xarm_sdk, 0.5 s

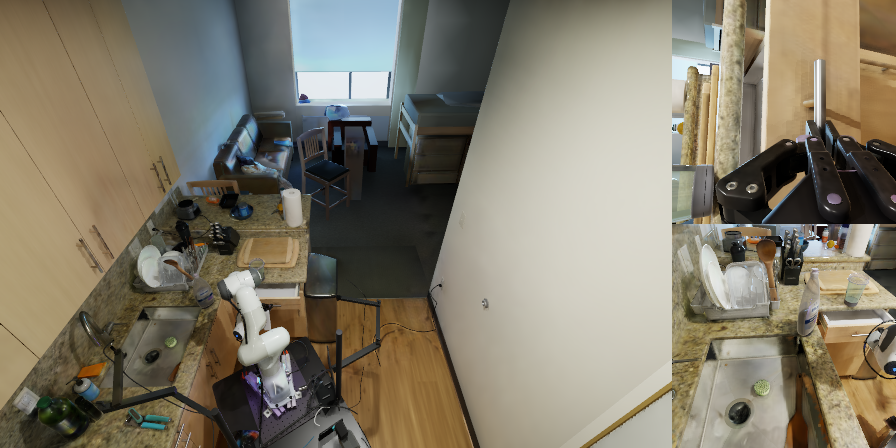R 487 -177 72, 54 -78 -33, -33 17 -93, 11. Camera -889 127 1827, 68 -41 -61, -51 -86 0
arm.set_servo_cartesian([487.4, -177.4, 72.3, -109.4, -9.5, -142.1])
arm.set_gripper_position(110)

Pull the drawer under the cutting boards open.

arm.set_servo_cartesian([363.2, -105.7, 74.1, -124.0, -14.1, -139.2])
arm.set_gripper_position(2)
